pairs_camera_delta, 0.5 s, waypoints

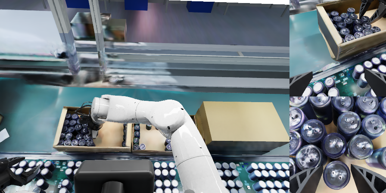R -276 178 898, -45 52 73, -8 -84 54, 42. L -481 279 710, 26 -13 96, 93 31 -21, 90. Camera 951, 3 -69 -73

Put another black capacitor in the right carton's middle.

R: position x=+0 y=+1 z=+1 rotation rx=+0.1 ry=+0.1 rz=+0.0 grip=-20
